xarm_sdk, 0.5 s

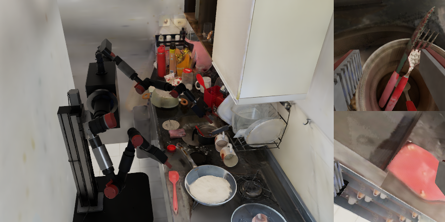R 312 -399 77, 56 2 -83, 50 -81 31, 70. L 664 -59 92, 61 -42 -67, -42 -89 17, 45. Camera 154 -1553 1226, 12 82 -56, 99 -14 0
right.set_servo_cartesian([311.5, -399.1, 76.6, 159.5, -27.6, 41.2])
right.set_gripper_position(850)
left.set_servo_cartesian([663.7, -58.6, 92.4, 166.0, -46.2, -15.1])
left.set_gripper_position(541)

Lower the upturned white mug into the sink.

right.set_servo_cartesian([311.5, -399.1, 76.6, 159.5, -27.6, 41.1])
left.set_servo_cartesian([644.2, -38.3, 133.7, 165.9, -46.2, -15.0])
left.set_gripper_position(545)
